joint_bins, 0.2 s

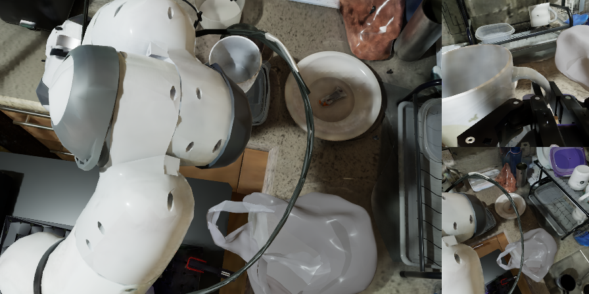R joints 50 42 54 -130 -82 66 -7, 414 -153 167, -17 -96 -22, -97 20 -15, 14. Camera 66 -196 1036, 28 3 -96, 12 -99 0

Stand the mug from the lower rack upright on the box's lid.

128 128 128 128 128 128 128 0
